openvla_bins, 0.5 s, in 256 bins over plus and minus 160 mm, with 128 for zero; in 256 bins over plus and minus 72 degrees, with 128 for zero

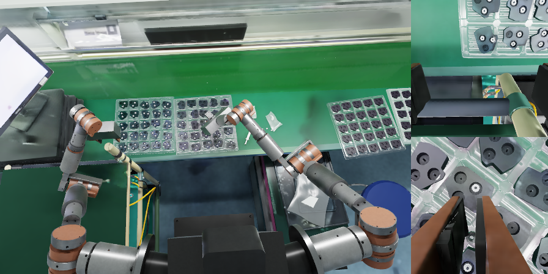R 21 -72 1307, -30 -1 95, 73 -65 22, 7. L -423 10 1175, 3 33 94, 100 -7 -1, 72. Camera 1263, -1 -33 -94

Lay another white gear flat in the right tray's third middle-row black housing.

106 127 151 128 128 128 9 128 128 128 128 128 128 255
